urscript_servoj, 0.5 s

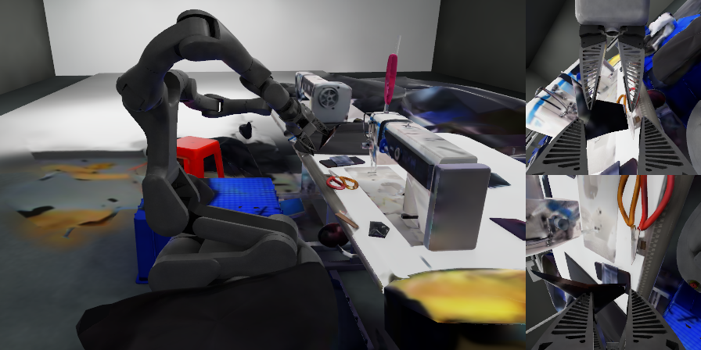R joints 52 -36 -135 -126 -122 20 -1, 556 85 117, 51 57 -64, -67 -20 -71, 58. L joints 84 66 2 -115 -19 -7 -41, 561 116 100, 54 -78 -30, -67 -19 -71, 91. Camera 518 -1419 529, -11 93 -34, 99 11 0
servoj([0.9057, -0.6260, -2.3593, -2.2020, -2.1207, 0.3450, -0.0119]) # right
rq_move(132) # right
servoj([1.4592, 1.1504, 0.0375, -2.0004, -0.3364, -0.1290, -0.7081]) # left
rq_move(61) # left

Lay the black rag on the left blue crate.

rq_move(145) # right
servoj([1.4482, 1.1445, 0.0456, -1.9939, -0.3340, -0.1328, -0.7098]) # left
rq_move(105) # left
